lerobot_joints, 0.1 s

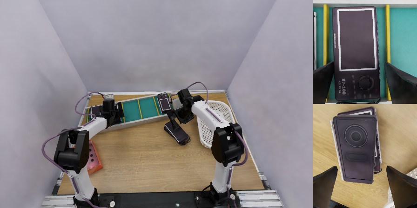R joints 16 112 95 -57 -12 -13, 382 -167 110, 20 28 -94, 51 -85 -14, 86. L joints -10 113 72 1 -14 -14, 509 254 75, 78 12 -62, 18 -98 3, 86. Camera -66 -8 887, 62 -3 -78, -5 -100 -1
{"right_j1.pos": 15.6, "right_j2.pos": 111.9, "right_j3.pos": 94.6, "right_j4.pos": -56.6, "right_j5.pos": -11.6, "right_j6.pos": -12.6, "right_grip.pos": 100, "left_j1.pos": -9.6, "left_j2.pos": 112.6, "left_j3.pos": 71.9, "left_j4.pos": 1.4, "left_j5.pos": -14.3, "left_j6.pos": -14.0, "left_grip.pos": 100}

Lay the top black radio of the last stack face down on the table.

{"right_j1.pos": 15.6, "right_j2.pos": 111.9, "right_j3.pos": 94.6, "right_j4.pos": -56.6, "right_j5.pos": -11.6, "right_j6.pos": -12.6, "right_grip.pos": 100, "left_j1.pos": -9.8, "left_j2.pos": 112.6, "left_j3.pos": 71.8, "left_j4.pos": -1.7, "left_j5.pos": -14.4, "left_j6.pos": -13.5, "left_grip.pos": 100}
